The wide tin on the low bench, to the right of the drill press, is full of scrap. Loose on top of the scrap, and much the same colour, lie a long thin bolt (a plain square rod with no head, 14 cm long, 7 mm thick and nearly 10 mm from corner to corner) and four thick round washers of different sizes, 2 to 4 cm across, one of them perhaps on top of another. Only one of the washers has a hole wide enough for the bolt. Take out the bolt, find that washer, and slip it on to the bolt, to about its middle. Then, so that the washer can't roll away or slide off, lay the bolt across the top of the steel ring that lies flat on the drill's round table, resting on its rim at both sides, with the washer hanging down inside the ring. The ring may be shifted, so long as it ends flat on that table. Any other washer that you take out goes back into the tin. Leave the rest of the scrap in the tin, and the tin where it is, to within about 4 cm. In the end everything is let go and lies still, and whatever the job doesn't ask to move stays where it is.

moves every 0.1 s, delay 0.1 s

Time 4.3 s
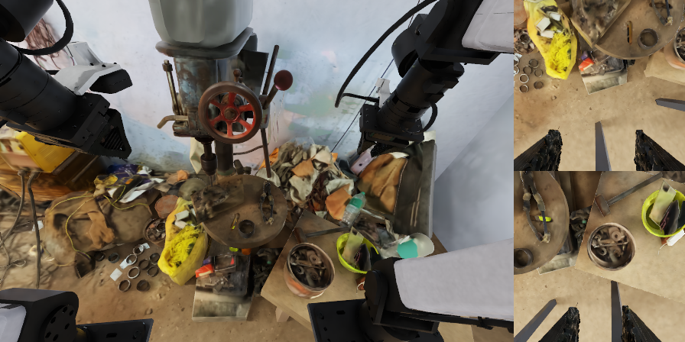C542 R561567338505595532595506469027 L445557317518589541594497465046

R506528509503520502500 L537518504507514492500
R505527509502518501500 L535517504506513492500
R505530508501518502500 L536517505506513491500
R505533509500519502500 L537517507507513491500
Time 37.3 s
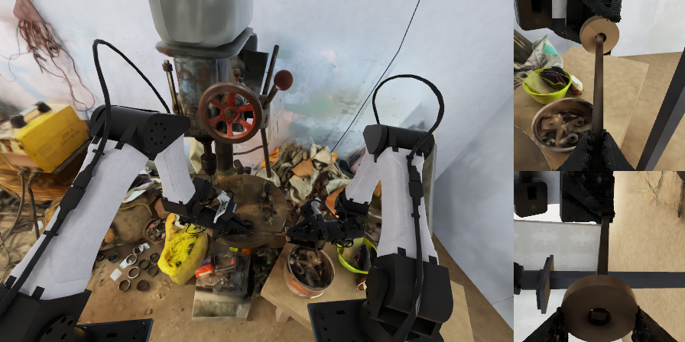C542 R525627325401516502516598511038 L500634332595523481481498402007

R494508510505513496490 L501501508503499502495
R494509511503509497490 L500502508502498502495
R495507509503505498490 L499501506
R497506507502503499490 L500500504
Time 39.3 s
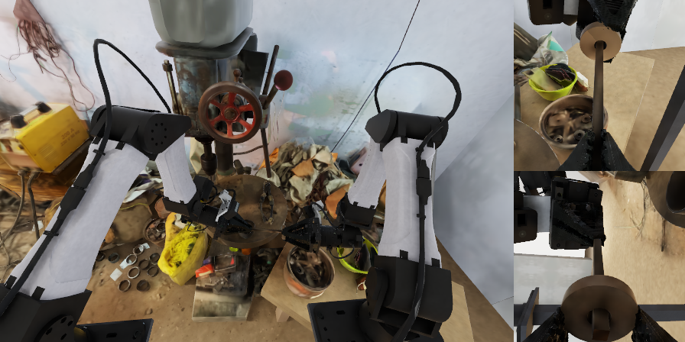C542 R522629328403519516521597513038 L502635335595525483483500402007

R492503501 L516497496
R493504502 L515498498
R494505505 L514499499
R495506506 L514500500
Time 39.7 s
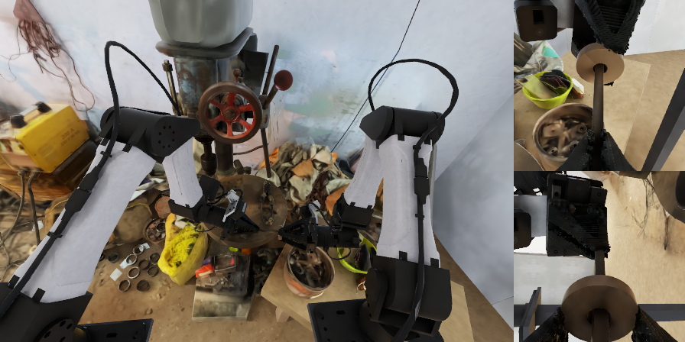C542 R519629327403518515520597512038 L507633332595524480480499402007

R495506506 L514500500
R498506506 L509501500502498501495
R500506506 L504502502502498501495
R502506506502500498524 L500503502502498501495
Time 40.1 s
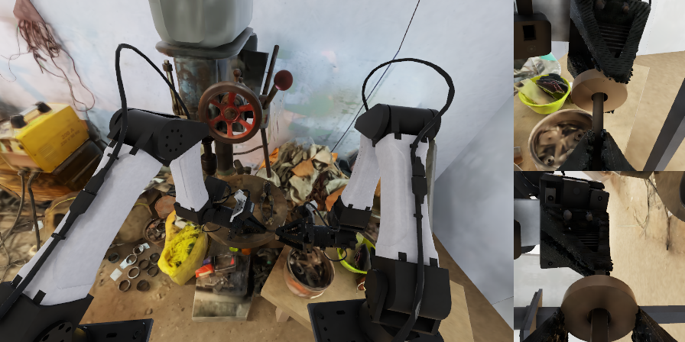C542 R518629328403518515520597511038 L511632332595524480480498402007

R501505505502500498524 L499503502502498501495
R501505504502500498522 L499503501502498501495
R501505504 L499503501502498501495
R501504503 L499503500
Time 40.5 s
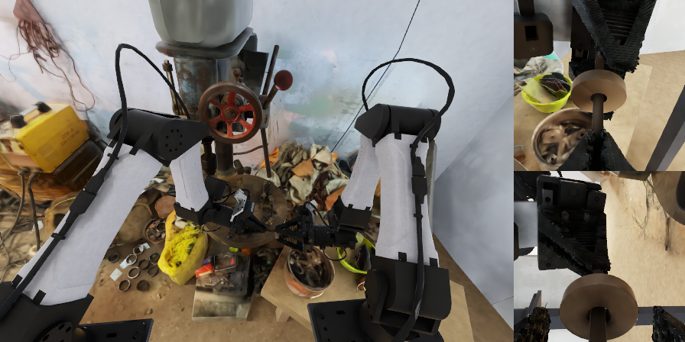C542 R518629329403519515520597511061 L511632333595525482481500402007

R501503502 L499503498
R501502501 L499503498
R501502501 L499503498
R507500500 L488504500
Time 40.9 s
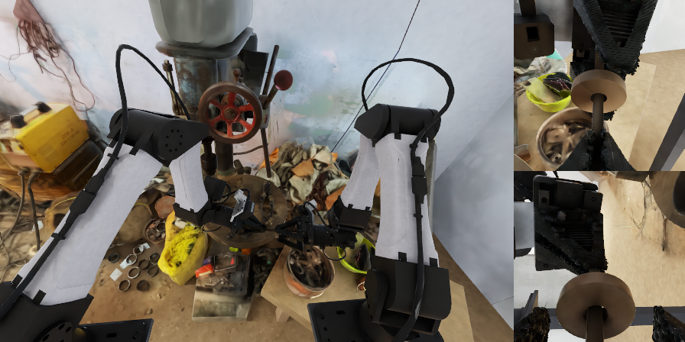C542 R518630329403520515521597512061 L511633333595525483482501402007

R514499499 L478505501
R519497496 L465508505499497501495
R522496492497501502500 L456508507498494502495
R518495485495500503500 L459506504497495501495
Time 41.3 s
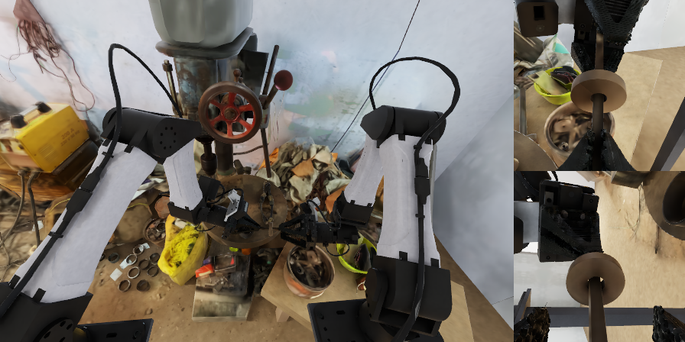C542 R523630331404521516524596517061 L503635337596527489488503401007

R516493482494499503500 L470505501496491502495
R516491484494499503500 L480503501496487502495
R512492487495499503500 L489502504497482503495
R506493489495499503500 L494501515499479504495
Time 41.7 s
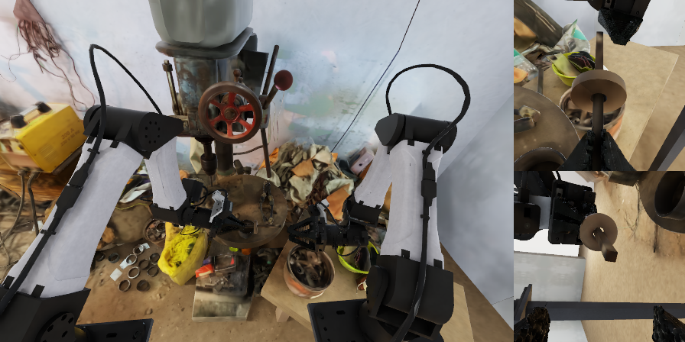C542 R529630329404521516524596516061 L495637338595531500501499400007

R501494490495499503500 L494504522500476505495
R500495492494500503500 L494507524500476505495
R500496494494501503500 L492511523500478504495
R500497494494501503500 L492513520500482503495
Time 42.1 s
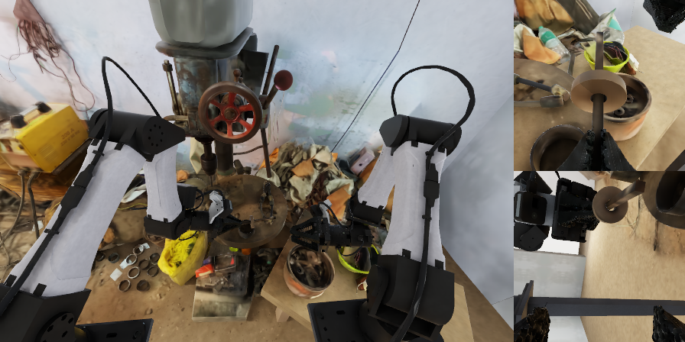C542 R529629328403521515523596517061 L492640343591536522524499403007

R500497495495501503500 L492512517500486503495
R500498497496501502500 L492510514501490502495
R501498499 L494507513502494501495
L495506511502496501495
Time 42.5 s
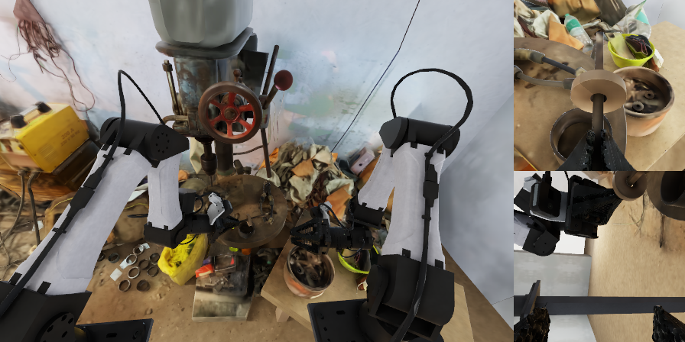C542 R528628326403519514521597513061 L490644346587538531534498406007

L496506510502497501495
L495506510502497501495
L494507511502497501495
L493506510502497501495
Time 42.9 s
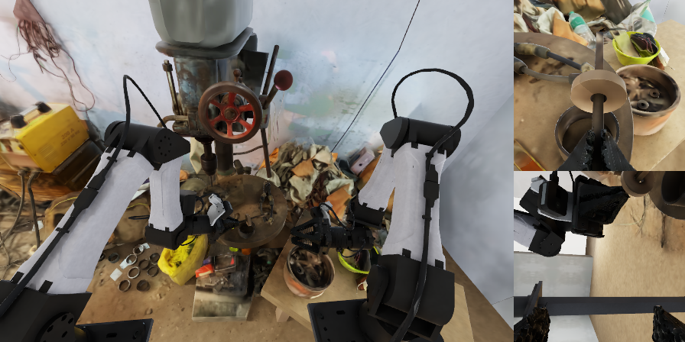C542 R529628326403519514521597512061 L490646347586539533536499407007

L494503509502497501495
L496501507
L497500506
L497500506
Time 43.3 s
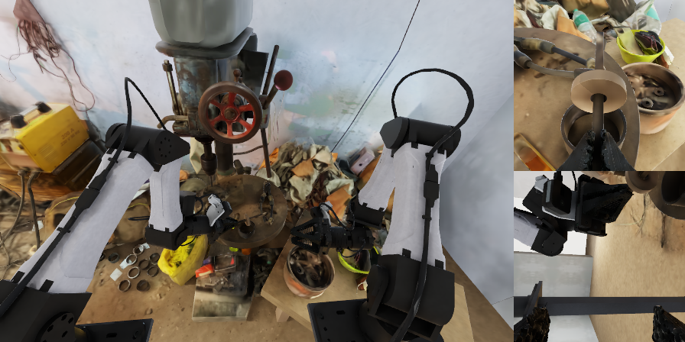C542 R529628326403519514521597512061 L489647348585539534538499407007

L497500505
L497500505
L498500504
L499500502
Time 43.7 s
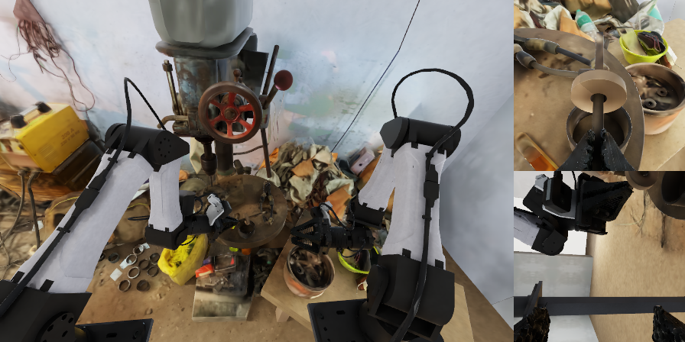C542 R529628326403519514521597512061 L489647349585539535539500408007

hold
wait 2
L500506497
L499511494
L499515494
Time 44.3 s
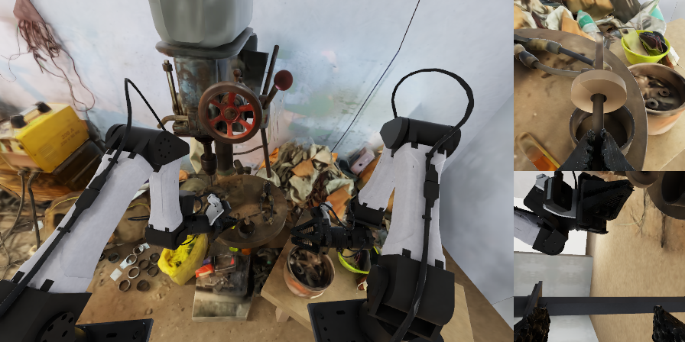C542 R529628326403519514521597512061 L488648349585539536539500408007

L499514495500501501495
L500507500
L501505502
L501506501
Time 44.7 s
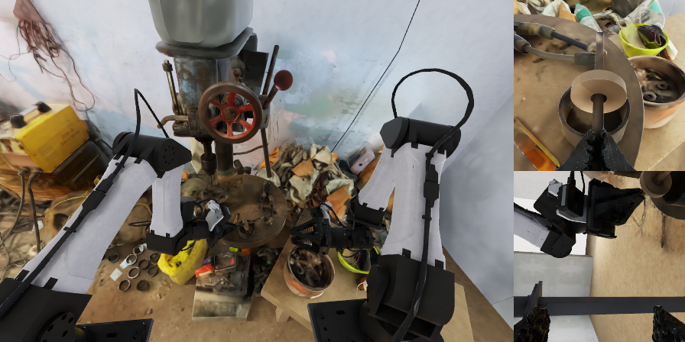C542 R529628326403519514521597512061 L488652348585540535539499408007

L500508499
L500509498
L500508499
L500507500
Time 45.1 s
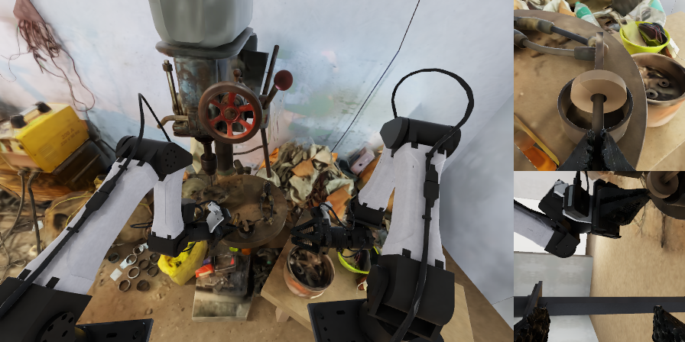C542 R529628326403519514521597512061 L488655348585540535539499408007

L500504500
hold
hold
hold
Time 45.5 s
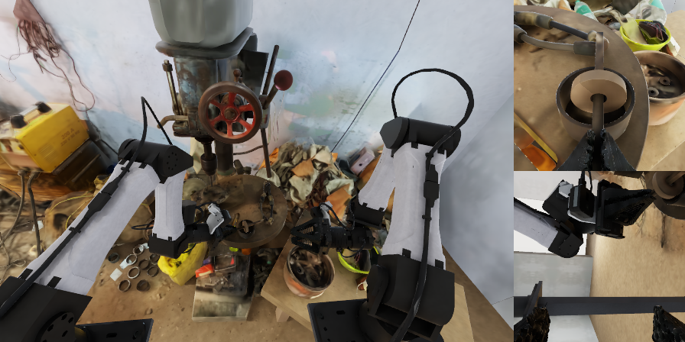C542 R529628326403519515521597512061 L488656348585540535539499408007

L500501500
L501503499
L501503499
L500502498
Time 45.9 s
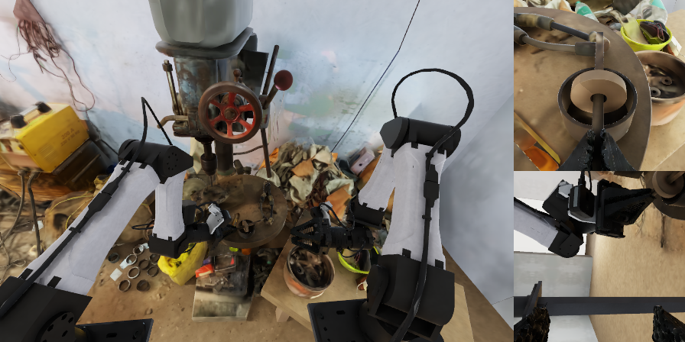C542 R529628326403519515521597512061 L488657348585540535538501408007

L501501499499500500531
L501500499500500500531
L501500499499500500522
L500502497
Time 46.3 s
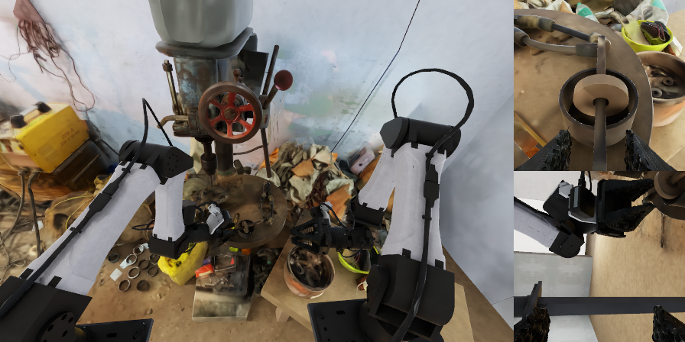C542 R529628326403519515521597512061 L488656348585539536538502408036

L500503497
L500503497
L500503497
L500503497
L496493498499500500500
L491483500501500500500
L487475498
L486467499
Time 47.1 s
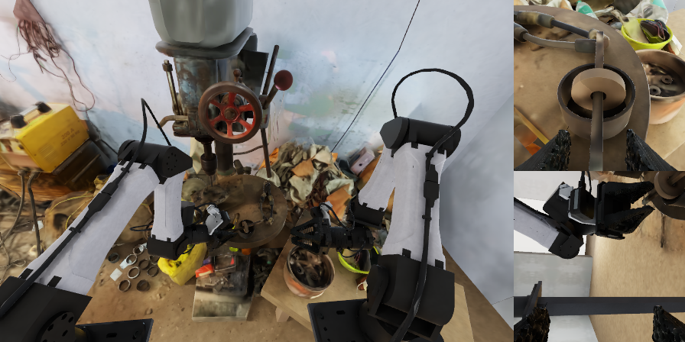C542 R529628326403519515521597512061 L485656346584541536540500408036

L487457495504502499500
L488453487503503499500
L490456483501503498500
L492462483501504498500
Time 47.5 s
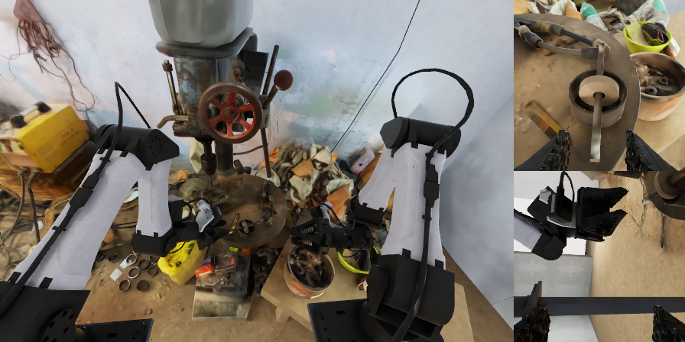C542 R529628326403519515521597512061 L480645343583541538541500409036

L497474490501504498500
L500483495501504499500
L502489499502503499500
L502490499502503499500
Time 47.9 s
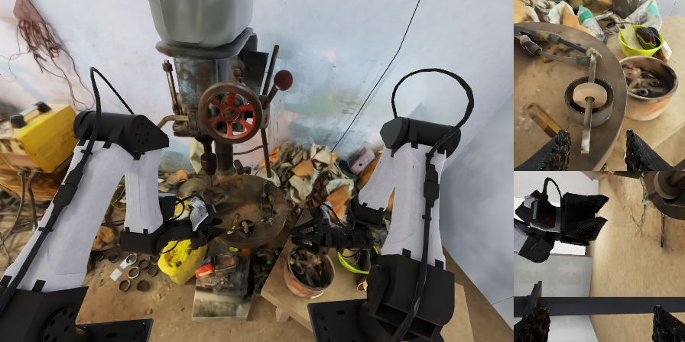C542 R529628326403519515521597512061 L479641341583541536540500408036

L502489500502502498500
L502489500502502498500
L502490501502502498500
L501493501
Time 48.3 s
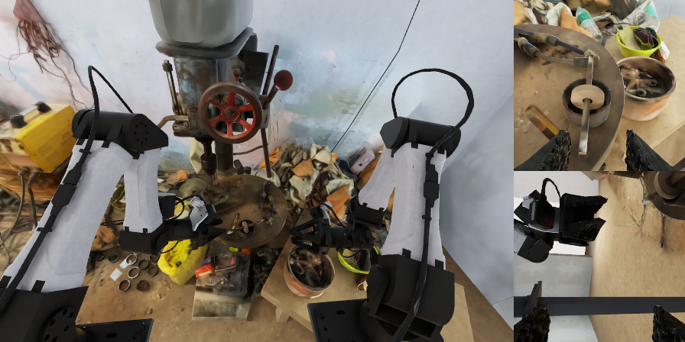C542 R529628326403519515521597512061 L479640341584540536539500408036

L500497501
L500500500
hold
hold
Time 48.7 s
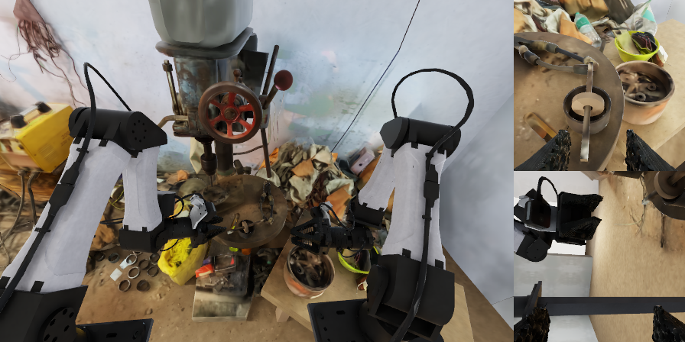C542 R529628326403519515521597512061 L479639341585539535538501408036

hold
hold
hold
hold
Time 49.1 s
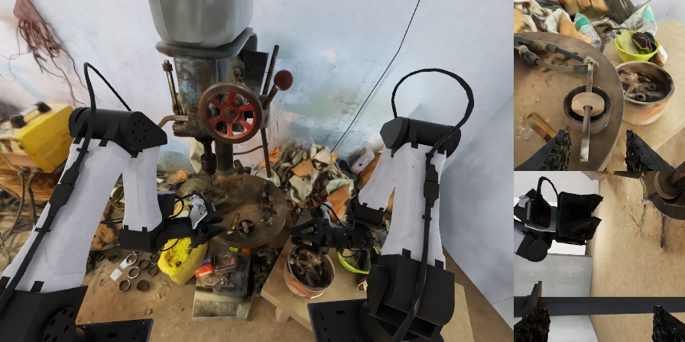C542 R529628326403519515521597512061 L479639341585539535538501408036

hold
hold
hold
hold
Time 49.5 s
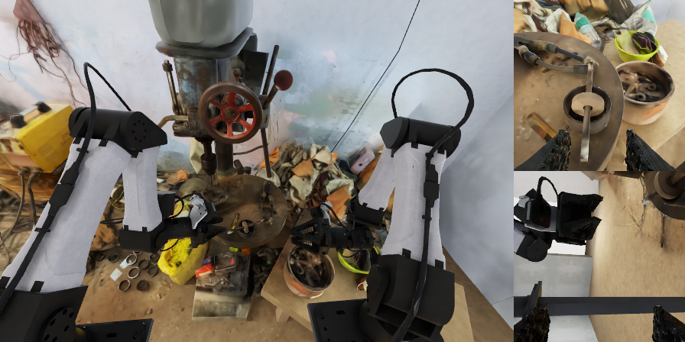C542 R529628326403519515521597512061 L479639341585539535538501407036

hold
hold
hold
hold
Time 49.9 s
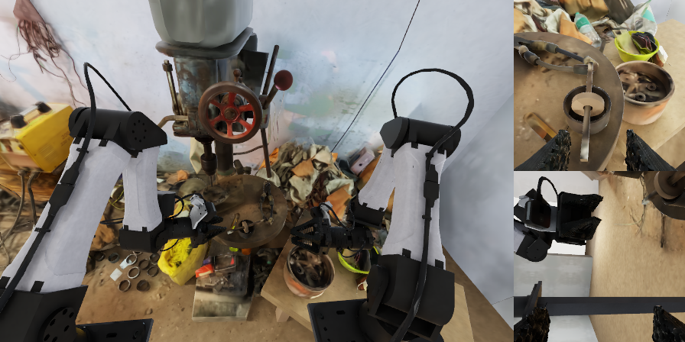C542 R529628326403519515521597512061 L479639341585539535538501407036

done
